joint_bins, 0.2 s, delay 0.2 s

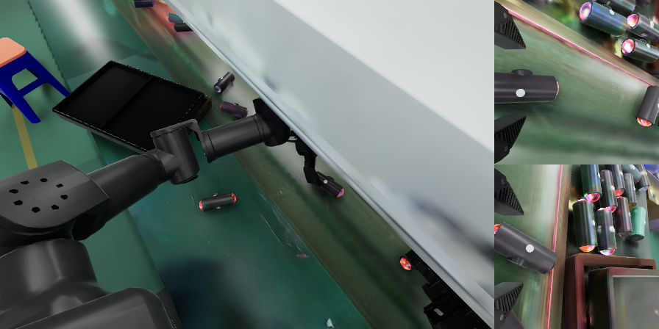R joints -33 -17 8 -90 -45 73 -12, 636 -176 63, 61 27 -75, 20 -96 -19, 84. L joints -52 28 -36 -60 -8 27 -72, 612 173 53, 21 -53 -82, -95 -32 -4, 84. Camera 180 -1 764, 30 43 -85, 82 -57 0

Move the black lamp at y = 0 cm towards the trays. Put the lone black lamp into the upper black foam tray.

127 133 127 131 130 127 121 197 127 126 126 131 127 127 127 198
